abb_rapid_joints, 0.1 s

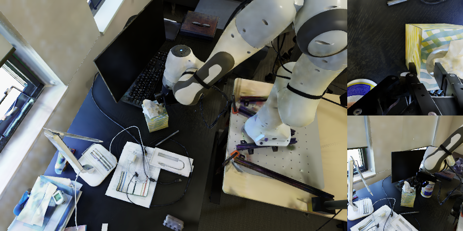R joints 3 4 -2 -149 18 161 45, 481 7 168, 16 10 -98, 85 50 19, 31. Camera 340 475 1015, 10 -44 -89, -98 -22 0
MoveAbsJ [3.3,3.5,-2.4,-148.7,18.5,161.0,44.7], vmax, fine, tool0;
g_MoveTo 30.8;

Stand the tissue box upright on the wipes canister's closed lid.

MoveAbsJ [3.3,7.3,-1.7,-147.1,21.0,163.5,42.2], vmax, fine, tool0;
g_MoveTo 31.2;
